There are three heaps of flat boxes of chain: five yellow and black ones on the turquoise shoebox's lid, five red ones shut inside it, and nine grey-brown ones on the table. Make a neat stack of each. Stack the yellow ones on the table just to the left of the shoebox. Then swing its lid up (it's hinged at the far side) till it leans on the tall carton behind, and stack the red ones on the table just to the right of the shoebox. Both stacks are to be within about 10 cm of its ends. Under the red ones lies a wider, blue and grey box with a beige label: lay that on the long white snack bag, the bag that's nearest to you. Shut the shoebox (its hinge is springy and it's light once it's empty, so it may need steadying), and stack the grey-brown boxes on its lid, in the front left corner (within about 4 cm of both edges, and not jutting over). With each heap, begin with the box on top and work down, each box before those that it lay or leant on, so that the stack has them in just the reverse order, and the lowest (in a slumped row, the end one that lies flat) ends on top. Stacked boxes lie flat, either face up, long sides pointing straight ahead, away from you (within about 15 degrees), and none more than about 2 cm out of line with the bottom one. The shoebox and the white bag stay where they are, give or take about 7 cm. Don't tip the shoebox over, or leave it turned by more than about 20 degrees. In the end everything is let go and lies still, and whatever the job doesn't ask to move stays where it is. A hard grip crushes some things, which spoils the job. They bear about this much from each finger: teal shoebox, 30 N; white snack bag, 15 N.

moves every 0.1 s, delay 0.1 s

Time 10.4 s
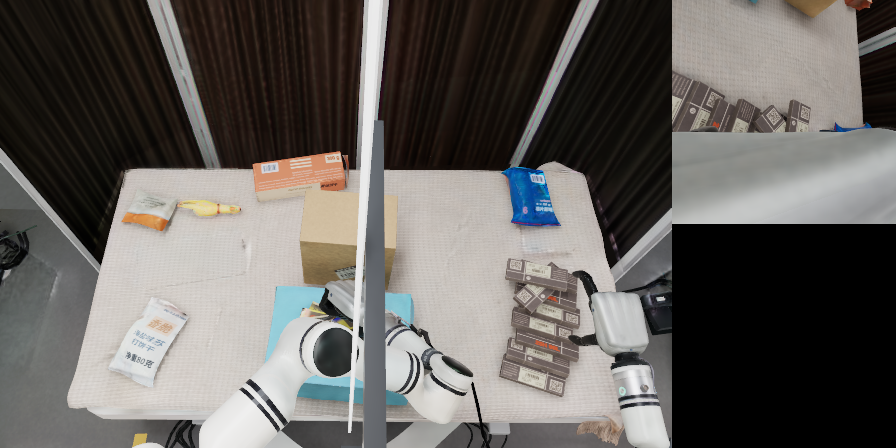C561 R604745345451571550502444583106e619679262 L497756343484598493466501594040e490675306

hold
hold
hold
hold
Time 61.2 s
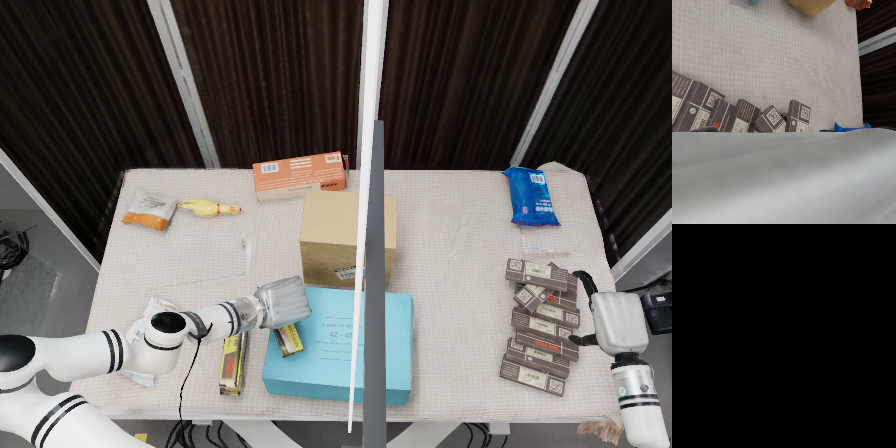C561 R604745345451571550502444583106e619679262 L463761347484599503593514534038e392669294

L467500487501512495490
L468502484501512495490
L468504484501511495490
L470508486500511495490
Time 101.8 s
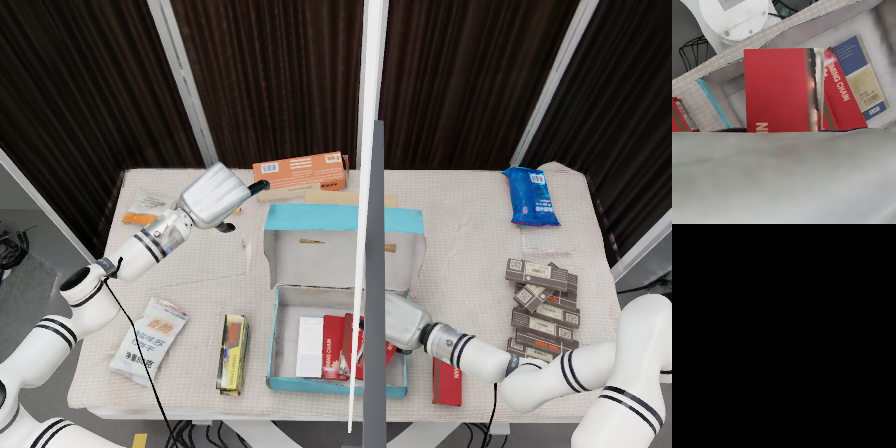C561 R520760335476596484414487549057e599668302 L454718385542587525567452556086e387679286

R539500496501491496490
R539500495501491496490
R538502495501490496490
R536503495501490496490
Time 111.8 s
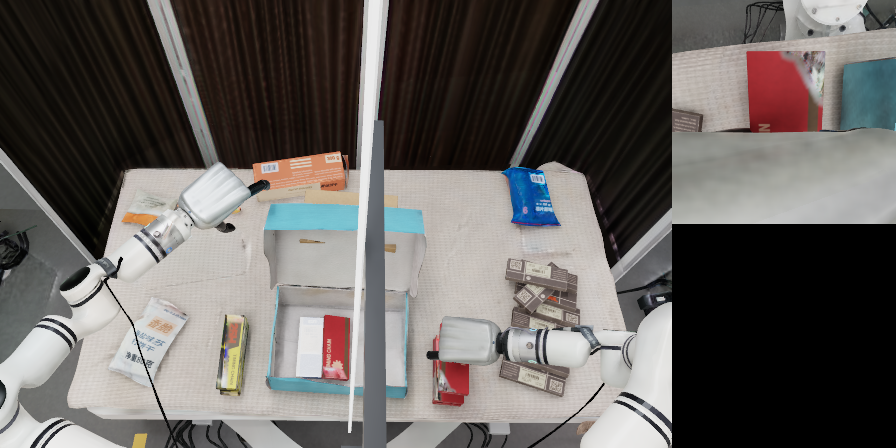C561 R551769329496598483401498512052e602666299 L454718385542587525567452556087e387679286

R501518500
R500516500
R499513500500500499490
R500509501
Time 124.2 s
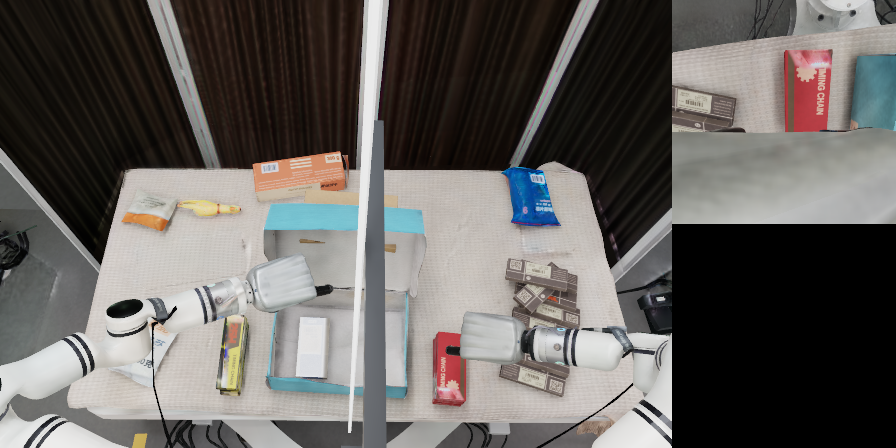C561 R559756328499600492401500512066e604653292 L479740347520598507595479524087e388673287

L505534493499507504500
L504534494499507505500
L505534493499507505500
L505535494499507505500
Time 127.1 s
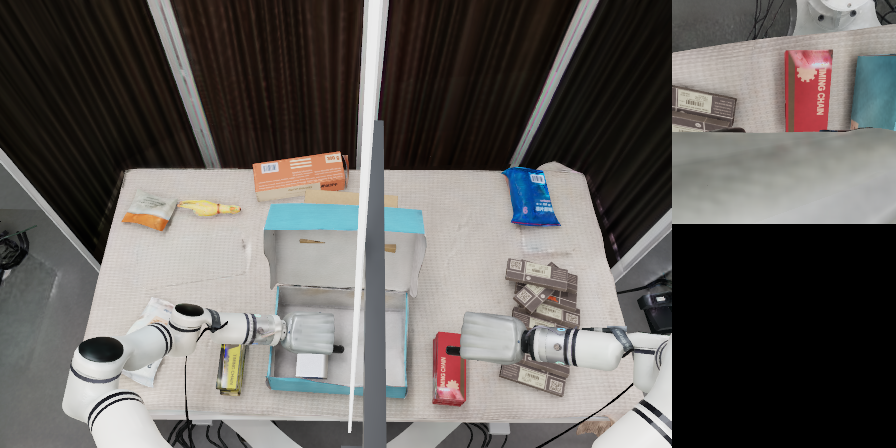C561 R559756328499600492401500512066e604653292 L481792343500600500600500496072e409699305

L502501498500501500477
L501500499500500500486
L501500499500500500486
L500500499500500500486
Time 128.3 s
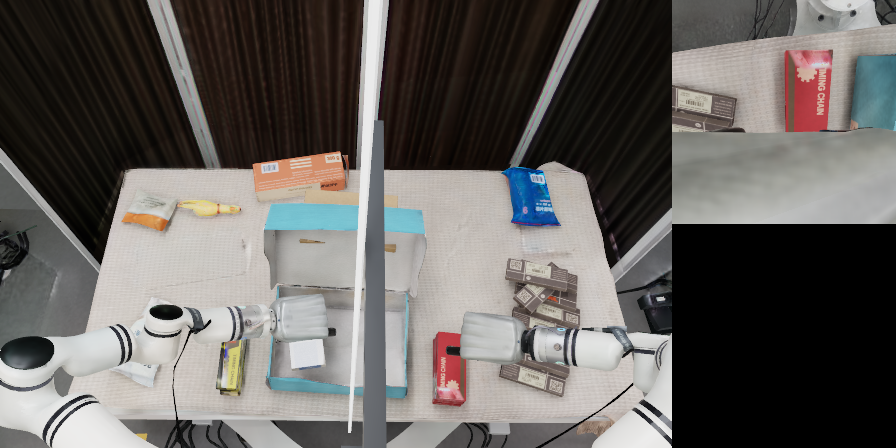C561 R559756328499600492401500512066e604653292 L477761341501600500599499517064e393676296

L472477495500490500490
L471480494500490500490
L467485493500490501490
L466488492500491501490
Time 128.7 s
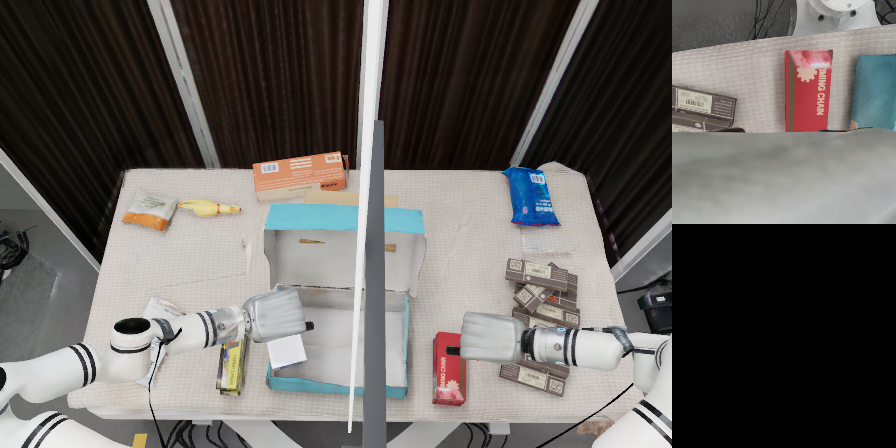C561 R559756328499600492401500512066e604653292 L466753338501600500596500530064e387668284

L465492492500491500490
L466494491500491499490
L466497491500491500490
L466498491500491500490
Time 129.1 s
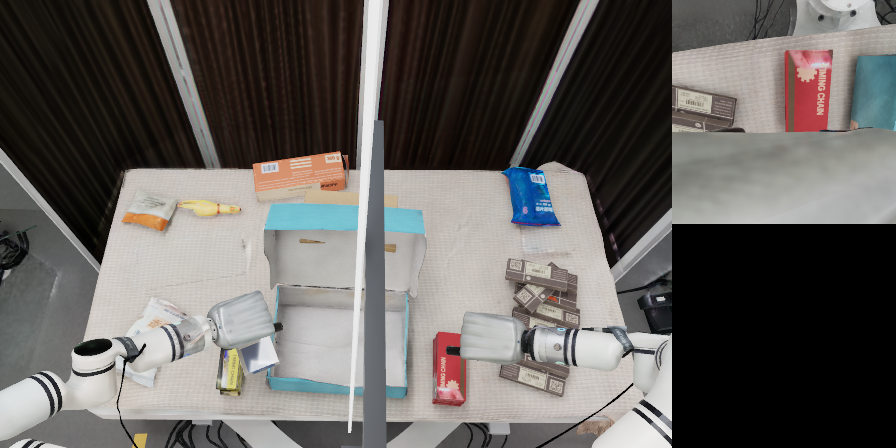C561 R559756328499600492401500512066e604653292 L451752335500600500591500541064e383664271

L466498493500491500490
L465499496500491500490
L463499500500488500490
L464499502500486499490
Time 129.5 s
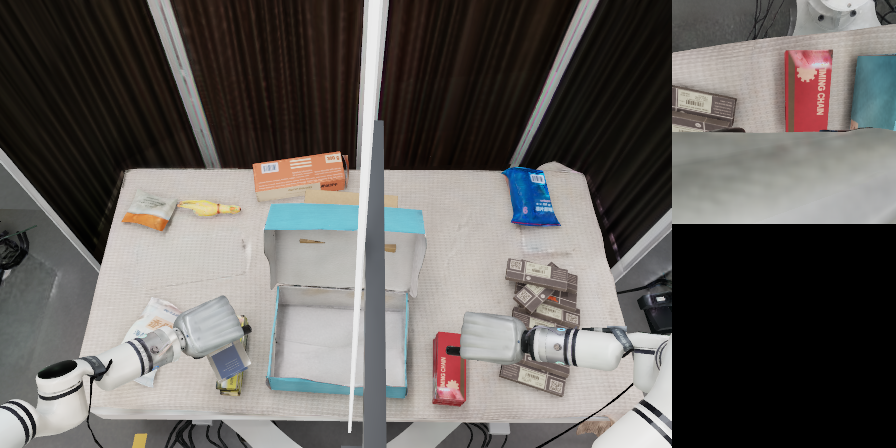C561 R559756328499600492401500512066e604653292 L437751333500600500585500553064e383662260

L464499505500484499490
L465499508500483500490
L465500511500482500490
L466500512500482500490
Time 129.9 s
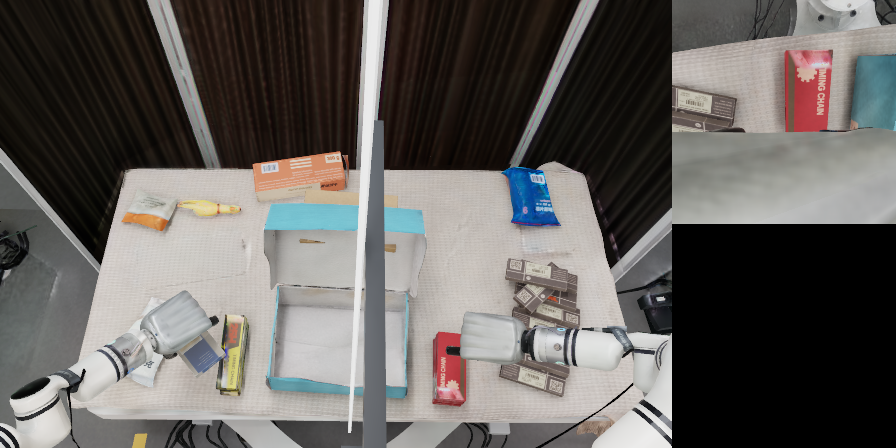C561 R559756328499600492401500512066e604653292 L423751336501600500570500571064e383663252

L466501513500481500490
L466502514500481500490
L467505513500482500490
L467507513500482500490
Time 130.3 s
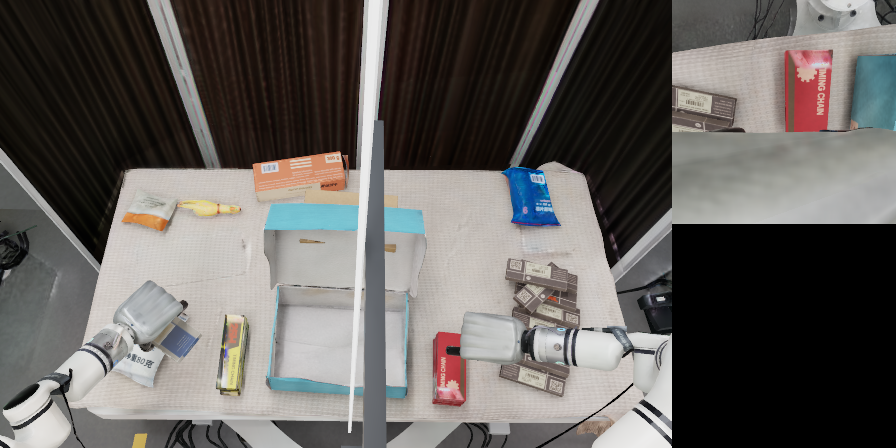C561 R559756328499600492401500512066e604653292 L410753341500600500550500586064e383668248

L468511512500482500490
L469513512500482500490
L473519511500482500490
L476523510501482500490
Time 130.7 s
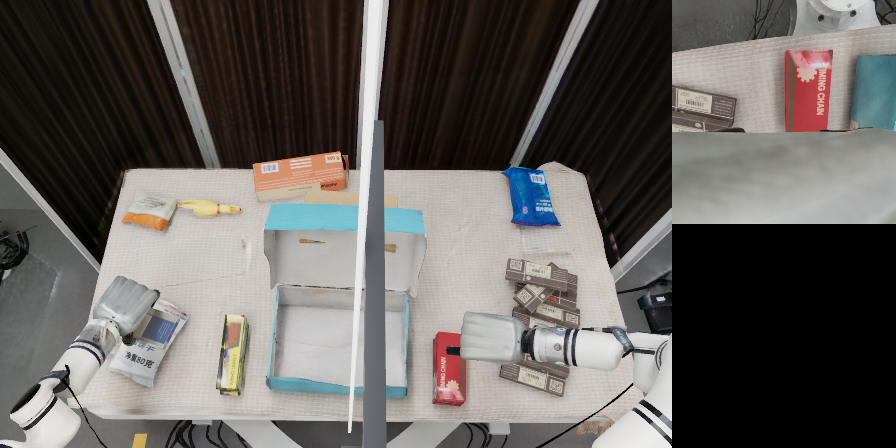C561 R559756328499600492401500512066e604653292 L398758346500600499527501596064e385681246

L482528508501482499490
L486531506500481500490
L493531503500483500490
L498527502500485500490
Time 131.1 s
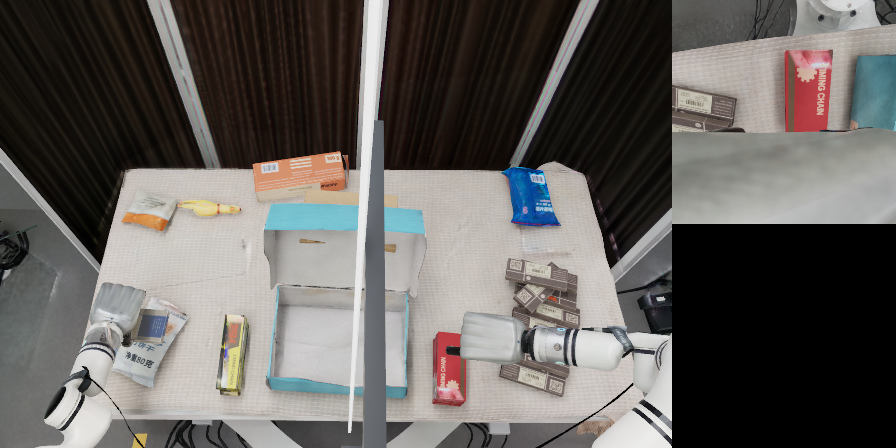C561 R559756328499600492401500512066e604653292 L392769348500600500505500600064e391700244

L499521501500489500490
L499517501500493500490
L499514501500496500490
L499512501500497500490
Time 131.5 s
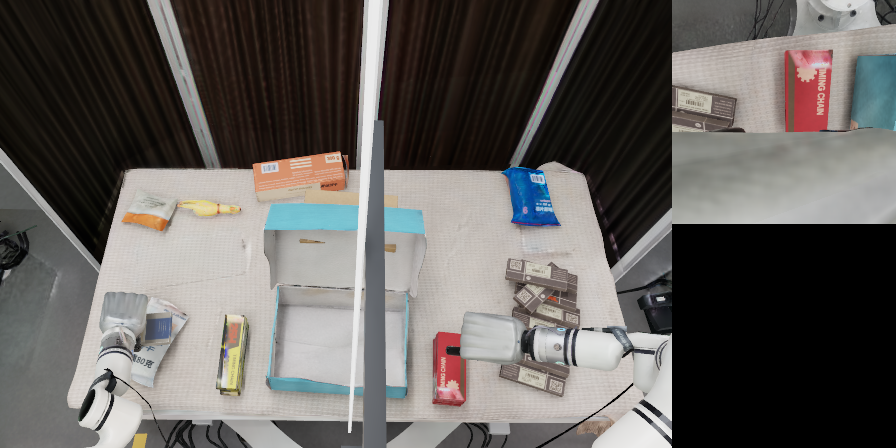C561 R559756328499600492401500512066e604653292 L392779348501600499491501600064e400714244

L499507501
L499505502
L499505502
L499506501
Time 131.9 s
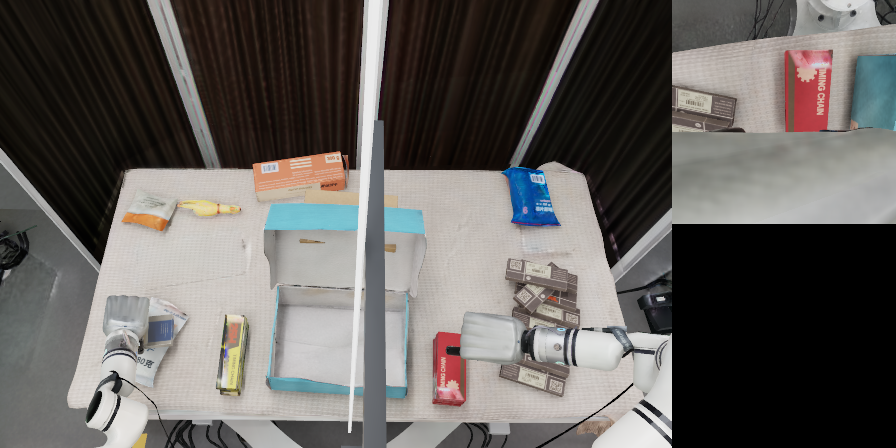C561 R559756328499600492401500512066e604653292 L392782348501600499489501599064e403717245

L500506502
L500506501
L500503501
hold
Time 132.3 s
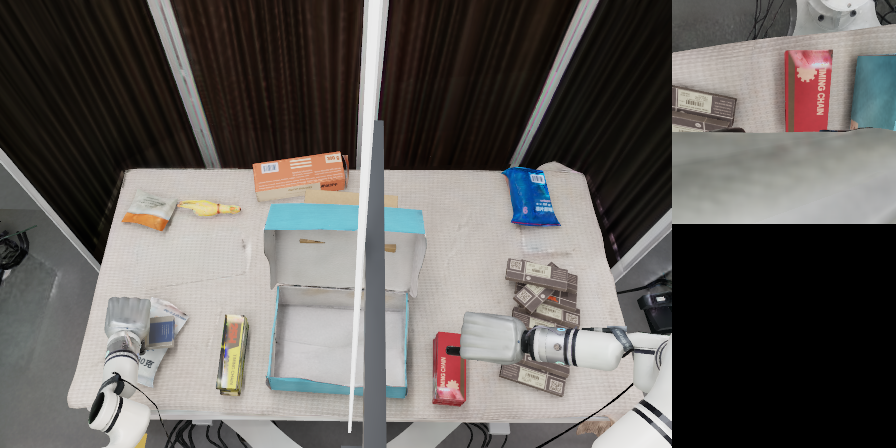C561 R559756328499600492401500512066e604653292 L392784349501600500490500599064e404718245

hold
hold
R499485501500502502521 L500501500500500500526
R499470501500504505521 L500501500500500500526
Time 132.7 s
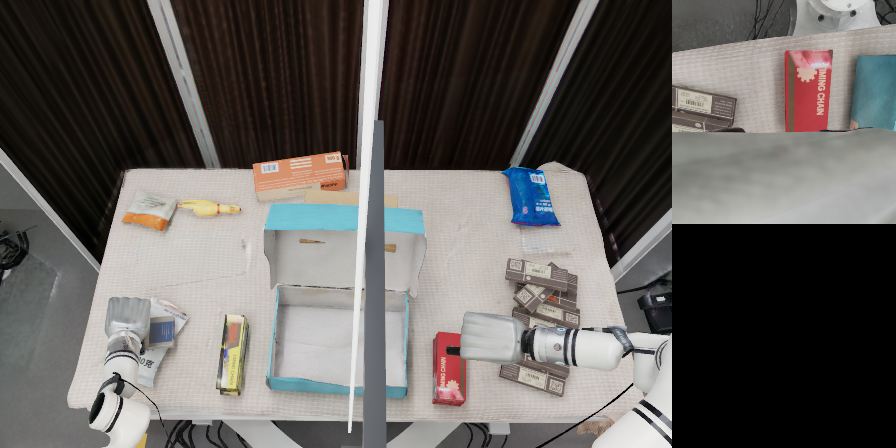C561 R559754328498600491401499513075e603651291 L392784349501600500490500599065e404718245

R500462503501505506512 L500501500500500500516
R499463505501505505500 L500500500500500500505
R498463507501506505500
R498463508501505506500
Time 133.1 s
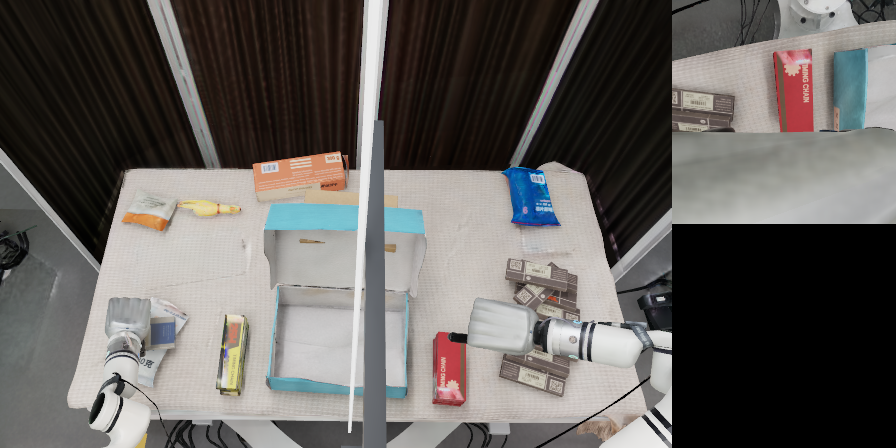C561 R558739330489599492403491521084e603644286 L392784349501600500490500599078e404719245

R499476505501503504500
R497477509502503504500
R495472513501505505500
R494466516501505506500
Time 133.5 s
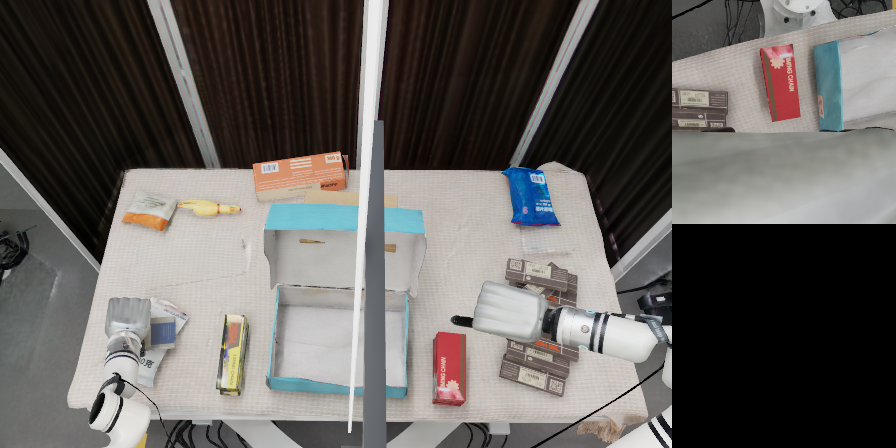C561 R557728333482598494405484526084e601639282 L392784349501600500490500599078e403718245

R493470518501504505500 L500482500501501500509
R493473522502504505500 L500464500501502500509
R493480523502504504500 L499459500502506498506
R493486522501504504500 L498463498502508497500
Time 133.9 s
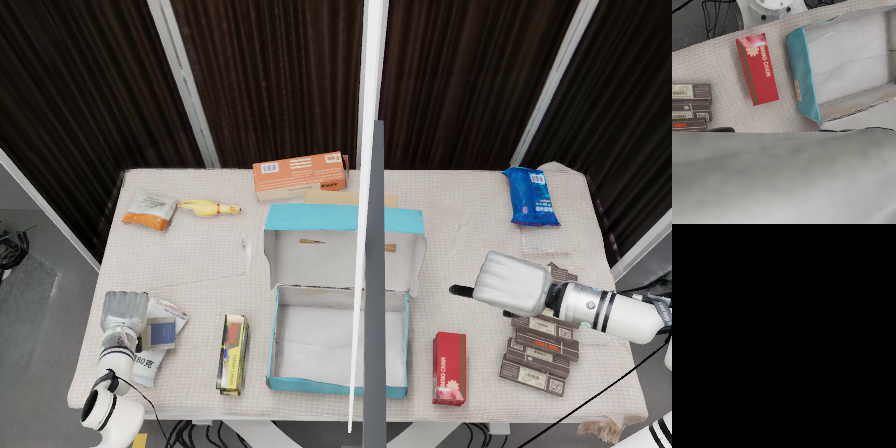C561 R554718341474597496408477532084e600636281 L392773349502600502494498600084e398710244

R493489521500504504500 L499465498502510497500
R493492521500503503500 L504464501503511496500e474448499
R493495521501503503500 L504464502503510496500
R492496521501503503500 L505464502502511497500
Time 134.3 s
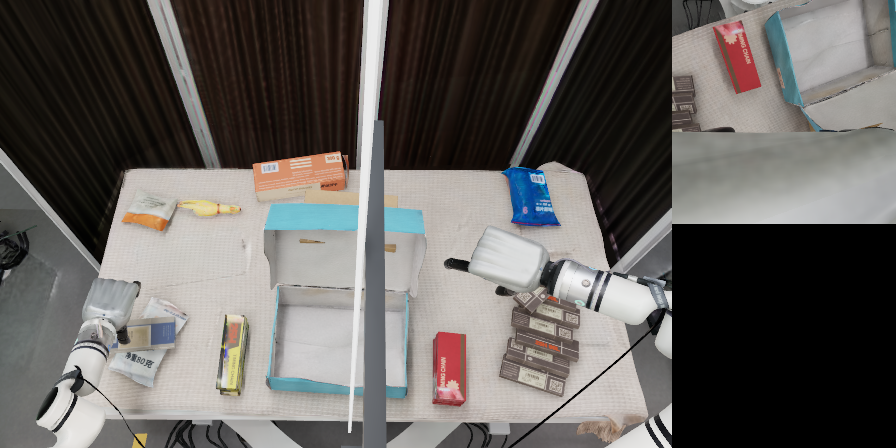C561 R552714349469595498411472536084e599636283 L393759350508600505508494600084e388692243

R495498513 L504477501501507498500
R494499514500502502500 L506477503502507498500
R493500518500503503500 L511472505502509497500
R491500522500503504500 L512465508503511497500
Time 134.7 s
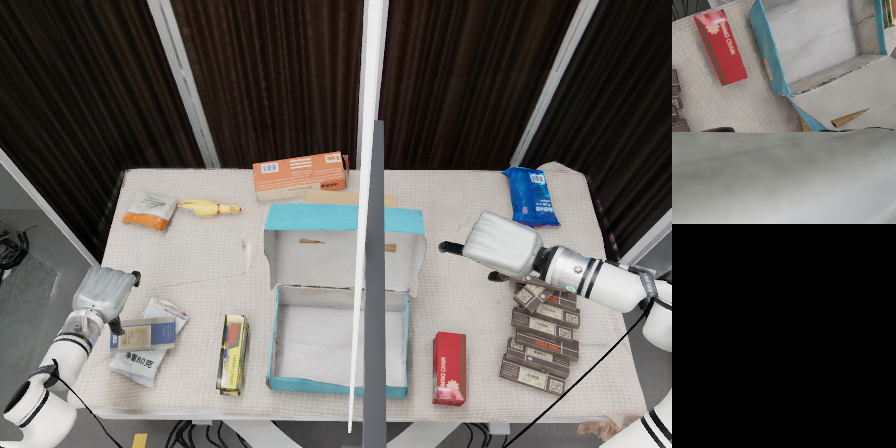C561 R550713354466594500413469539084e599638285 L395749350511599506517492598084e384678245

R494501514500502503500 L508478505502507498500
R492501519500503503500 L509481505502506498500
R488501527501504504500 L515477507502508497500
R482500531501504504500 L520472512503510497500
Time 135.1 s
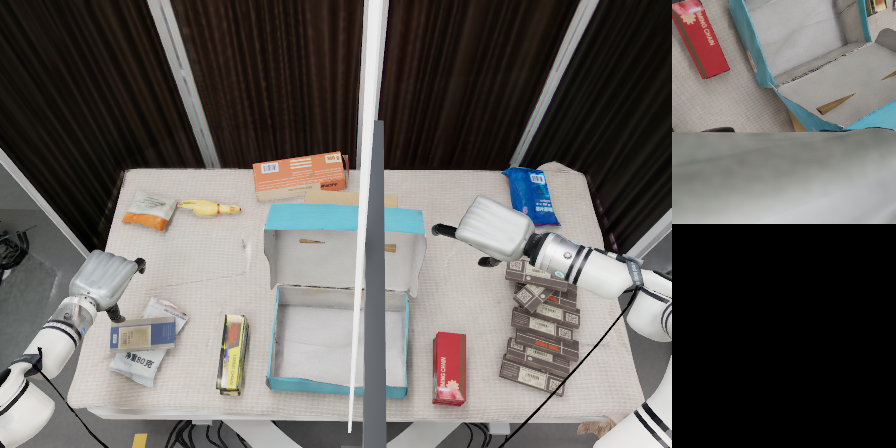C561 R546713364461592502417464543084e598642290 L401738353517598508530487595084e383665249

R480501530500503504500 L521475512503510497500
R479501529500503504500 L523478513503510496500
R478503528500503503500 L525480514503510496500
R478509526500503503500 L527482515503510497500
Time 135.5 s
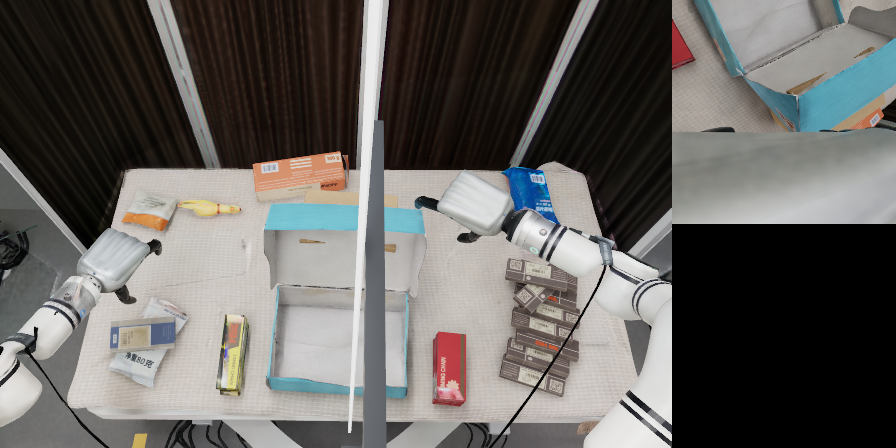C561 R539713376456590504421460547084e596648297 L410729359523597509541482589084e384658256

R479514524500503503500 L527484516503511497500
R485525516500503503500 L528487516503511497500
R490530510500502504500 L529489516503510497500
R496522504499502503500 L531491516503510497500
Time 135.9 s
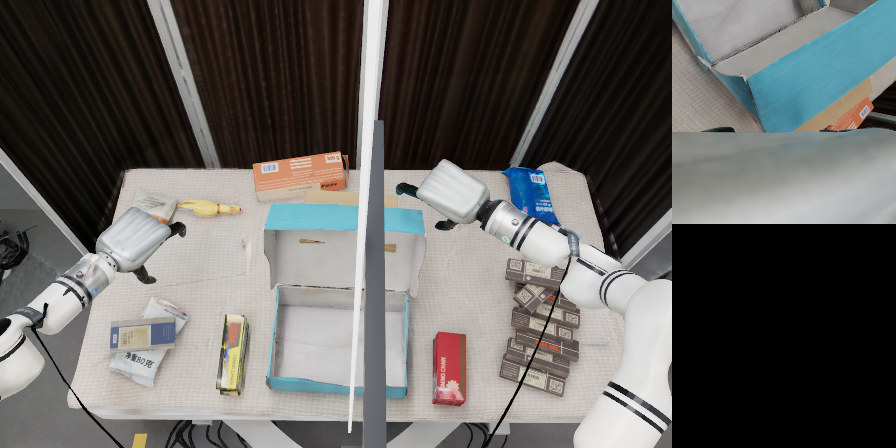C561 R533721383453588507425456549084e594655303 L422723365529595509553476582084e384657264

R499507502 L530492517503510497500
L531494517503511497500
L532496517503511496500
L532498517502511496500
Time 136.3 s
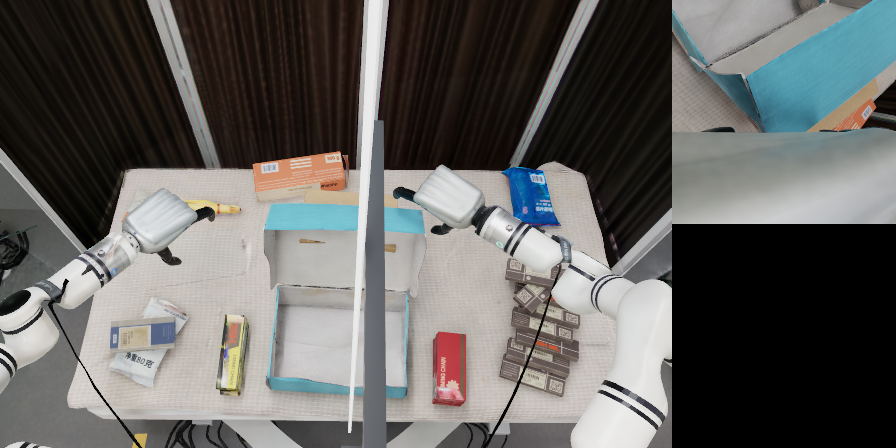C561 R532723383452587507426455550084e594658304 L432720371534594509561471573084e384660273

L532498517502510497500
L532499516503510497500
L533500516503511496500
L532501516503511496500
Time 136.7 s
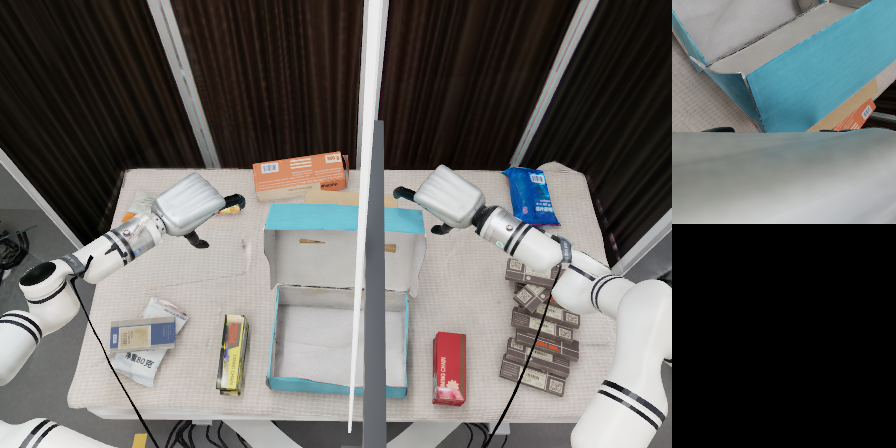C561 R532723384452587507426455550084e594658304 L446720379540591507570465562084e388666286

L533501516503510497500
L521501509501506498500
L517502507501506498500
L516503509501506498500
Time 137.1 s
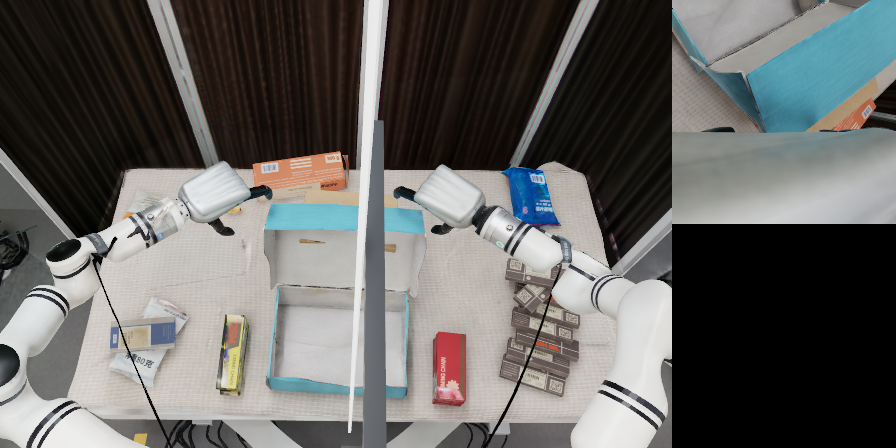C561 R532723384452587507426455550084e594658304 L455720384544590505575460553084e392671295

L520503508501506498500
L514502505501504499500
L510503504501504499500
L508505504501504499500
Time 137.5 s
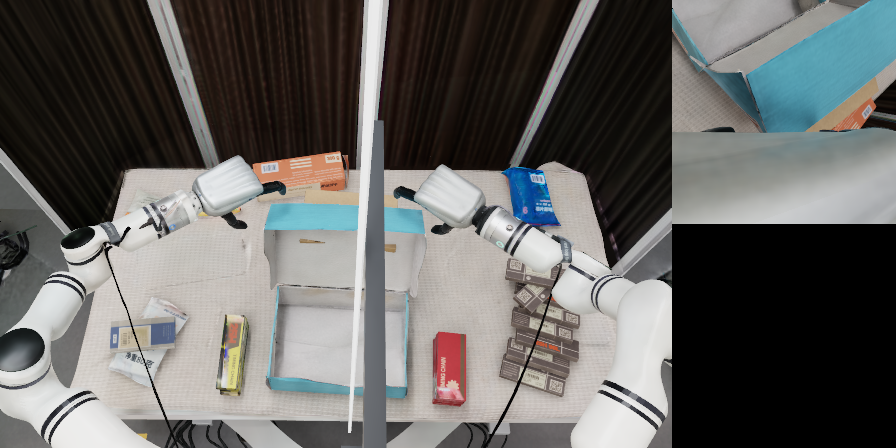C561 R532723384452587507426455550084e594658304 L461721386546589504577458548084e396675301

L509505503501503499500
L508504502500503499500
L506504503
L506504503500502499500
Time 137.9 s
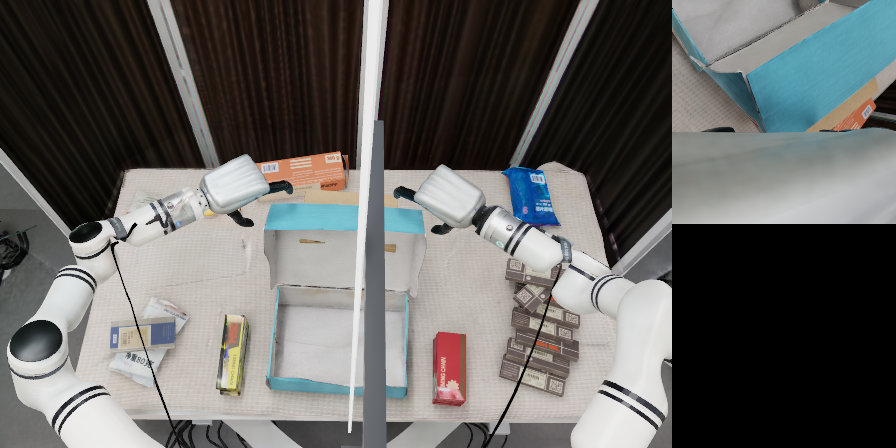C561 R532723384452587507426455550084e594658304 L463722388547588503578457545084e399677304

L507504502501503499500
L505503501
L503502499
hold
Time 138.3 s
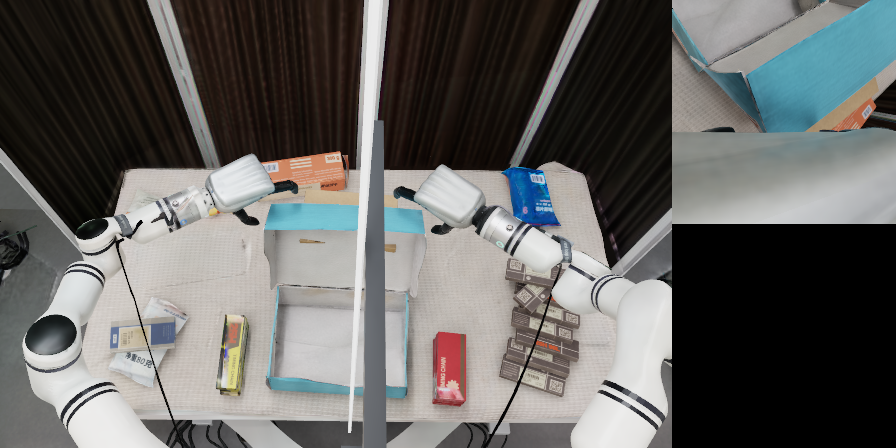C561 R532723384452587507426455550084e594658304 L466723389548588503579456542084e402679306

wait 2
R495500500 L504500500
R491500500 L508500499
R489500499 L509500500
R490499500 L507499501
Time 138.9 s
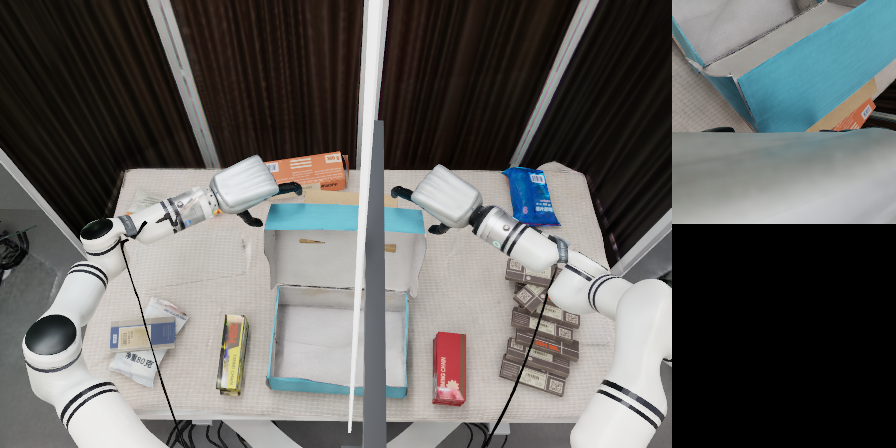C561 R531723384452587507426455550084e594658305 L468724388548588502579456542084e402679306

R492499500 L506499501
R491499500 L508498500
R491500500 L507497501
R491499499 L507497501
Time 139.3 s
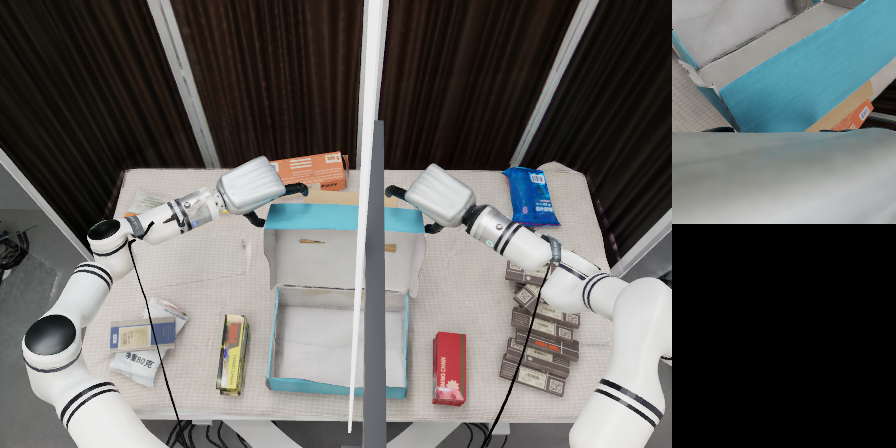C561 R528723385452588508426456551085e593658305 L470724388547588503579457543084e402679306

R491498498 L507496499
R492498497 L506496498
R492497497 L506496498
R492497497 L506496498
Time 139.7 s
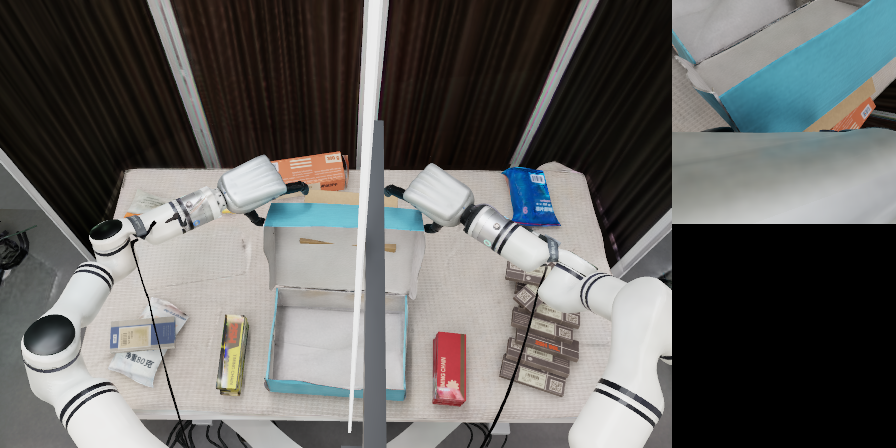C561 R528724385453588508426456551085e592658306 L470725389546589503579457543084e402679306

R492497497 L506495498
R492497497 L506495498
R492497497 L506495498
R492497497 L506495497
R491497497 L507495497
R491497497 L508496498
R490495492503498501500 L508494493502502498500
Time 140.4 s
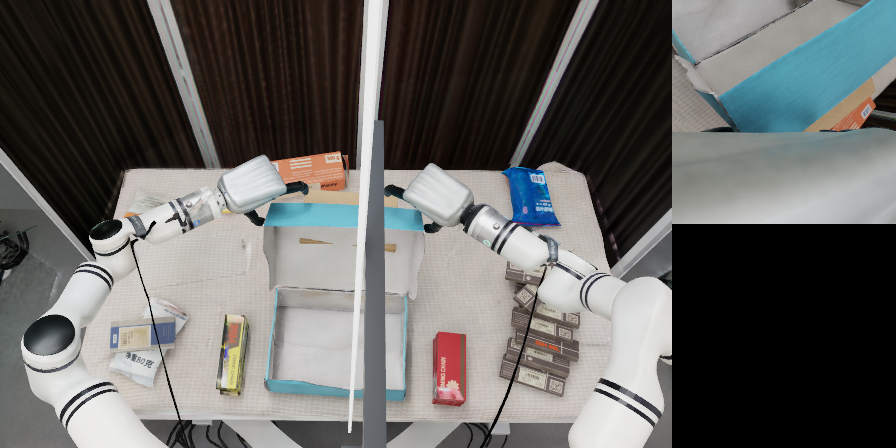C561 R528724385453588508426456551085e593658305 L470725389546589503579457543084e401679305

R490494488505498501500 L508492489505502498500
R491491480509498502500 L507489481509502497500
R491489474513497501500 L506487475513502496500
R490489467516498502500 L506487468516502496500
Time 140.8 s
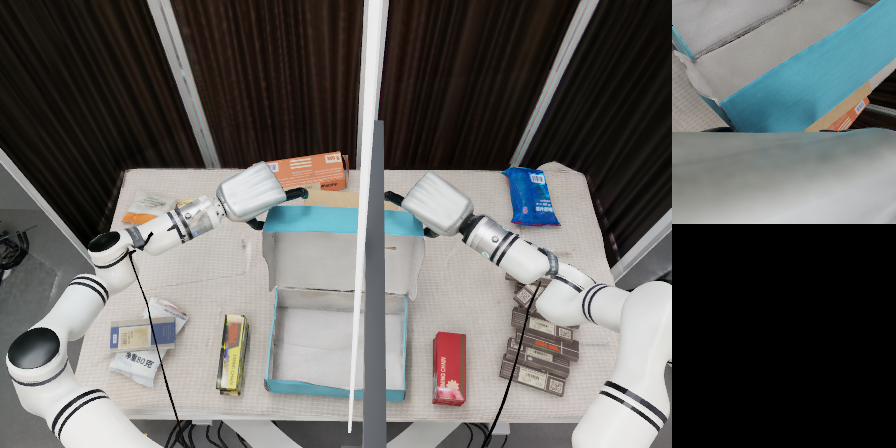C561 R528722381455588518425452545085e595659303 L470723385546588513580453538084e397681300

R491490464518498502500 L505488464517501496500
R491493461517498503500 L505491462518501495500
R490496460518498502500 L505493462518502496500
R490499460518498501500 L505496461518503496500
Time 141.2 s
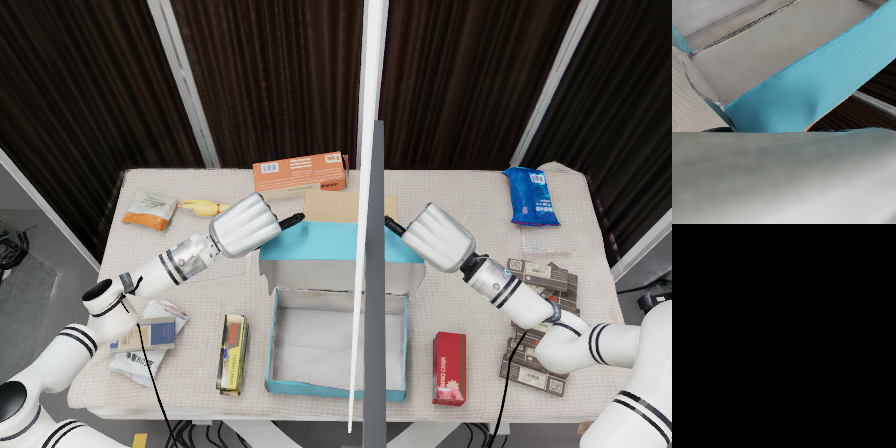C561 R527719367457579544423442528085e602667298 L469720371547579539579442522085e390691283

R491502460517497501500 L505498460519503496500
R491506460517497501500 L505502460519502496500
R491508460518498501500 L506504460519502497500
R492512461517498501500 L506508461519503498500
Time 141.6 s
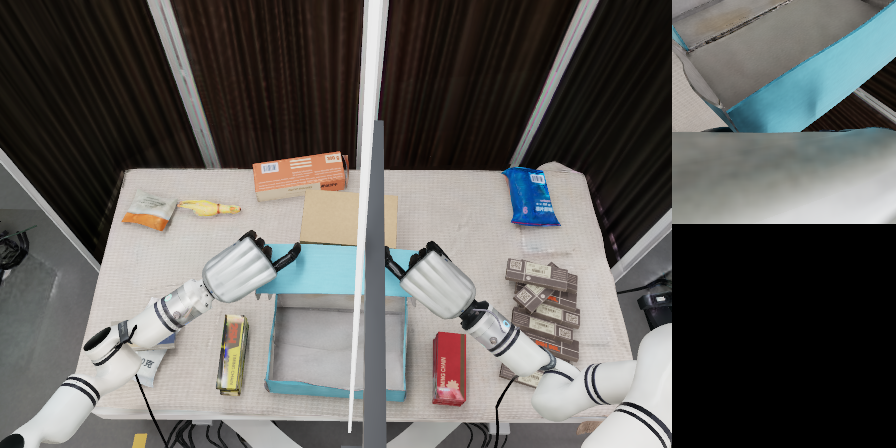C561 R525719353458563565422438511085e606681295 L468720358549563560577437504085e391703270

R492515462516497500500 L506510461518504498500
R492519463509497500500 L506514463510503498500
R492522465 L506516464502503498500
R492524467497497500500 L506518466498503499500
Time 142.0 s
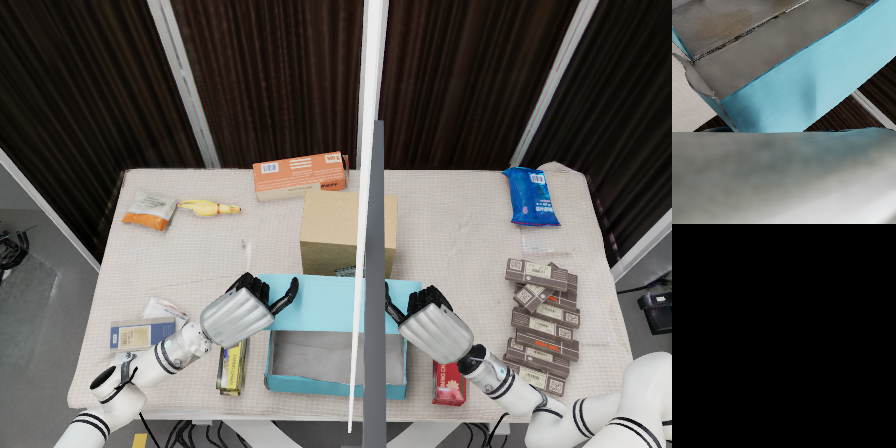C561 R525725341458552574422437501085e606695290 L467726346550553569577436494085e394710260

R493524469495498500500 L506519467497503499500
R493526473492498500500 L506521471494503499500
R493528475490498501500 L506523474492503499500
R493530478490497501500 L506525477491503499500
